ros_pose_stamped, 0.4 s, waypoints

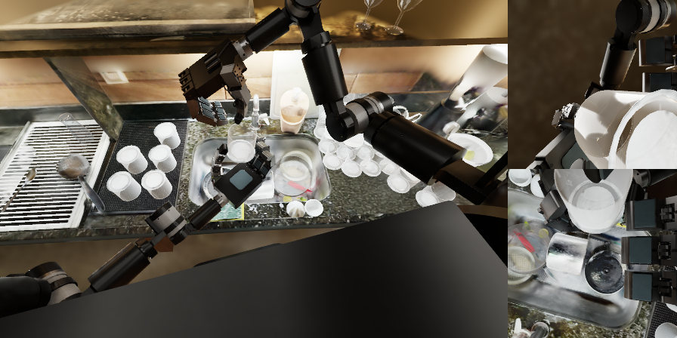R 476 -61 342, -13 -42 -90, -53 -74 41, 33, tips -112 -66 130, -103 -105 129, -78 -122 129, -56 -141 123. L 439 -72 269, 5 0 100, -11 -99 0, 56, tips -108 54 139, -132 141 133, -95 146 134, -66 157 127. Base. Head -14 57. Camera 40 -17 769, 53 -13 -84, -24 -97 0
right_pose: {position: {x: 0.4758, y: -0.0610, z: 0.3423}, orientation: {x: 0.932, y: -0.285, z: 0.000, w: 0.222}}
right_gripper: {position: 0.0334}
right_thumb: {thumb_x: -0.1124, thumb_y: -0.0661, thumb_z: 0.1300}
right_index: {index_x: -0.1035, index_y: -0.1049, index_z: 0.1287}
right_middle: {middle_x: -0.0784, middle_y: -0.1221, middle_z: 0.1292}
right_ring: {ring_x: -0.0559, ring_y: -0.1414, ring_z: 0.1231}
left_pose: {position: {x: 0.4387, y: -0.0719, z: 0.2687}, orientation: {x: 0.025, y: 0.001, z: 0.998, w: 0.054}}
left_gripper: {position: 0.0564}
left_thumb: {thumb_x: -0.1079, thumb_y: 0.0538, thumb_z: 0.1389}
left_index: {index_x: -0.1322, index_y: 0.1410, index_z: 0.1330}
left_middle: {middle_x: -0.0952, middle_y: 0.1459, middle_z: 0.1342}
left_ring: {ring_x: -0.0659, ring_y: 0.1572, ring_z: 0.1268}
base: {forward: 0.0000, left: 0.0000, turn_left: 0.000}
head: {pan: -0.249, tilt: 1.000}

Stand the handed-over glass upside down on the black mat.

right_pose: {position: {x: 0.4612, y: -0.0886, z: 0.3519}, orientation: {x: 0.933, y: -0.284, z: 0.002, w: 0.223}}
right_gripper: {position: 0.0325}
right_thumb: {thumb_x: -0.1125, thumb_y: -0.0662, thumb_z: 0.1298}
right_index: {index_x: -0.1037, index_y: -0.1052, index_z: 0.1288}
right_middle: {middle_x: -0.0787, middle_y: -0.1225, middle_z: 0.1293}
right_ring: {ring_x: -0.0558, ring_y: -0.1413, ring_z: 0.1230}
left_pose: {position: {x: 0.4651, y: -0.0415, z: 0.2653}, orientation: {x: -0.139, y: -0.122, z: 0.983, w: -0.010}}
left_gripper: {position: 0.0548}
left_thumb: {thumb_x: -0.1086, thumb_y: 0.0538, thumb_z: 0.1389}
left_index: {index_x: -0.1324, index_y: 0.1412, index_z: 0.1332}
left_middle: {middle_x: -0.0949, middle_y: 0.1455, middle_z: 0.1341}
left_ring: {ring_x: -0.0661, ring_y: 0.1574, ring_z: 0.1268}
head: {pan: -0.247, tilt: 0.998}
